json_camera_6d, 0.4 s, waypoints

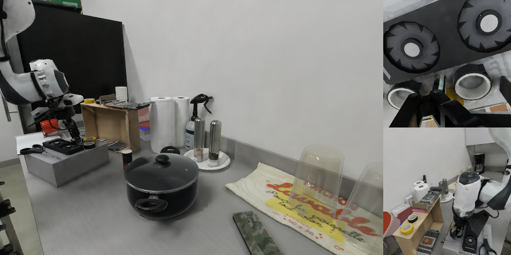R -516 56 854, 12 89 43, -68 -24 69, 67. Camera 441, 3 -95 -30
{"arm": {"position": [-0.516, 0.056, 0.854], "rotation": [-0.718, 0.383, -0.581, -0.685, -0.239, 0.689], "gripper": 0.067}}

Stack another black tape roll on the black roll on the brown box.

{"arm": {"position": [-0.516, 0.056, 0.854], "rotation": [-0.718, 0.383, -0.581, -0.685, -0.239, 0.688], "gripper": 0.027}}
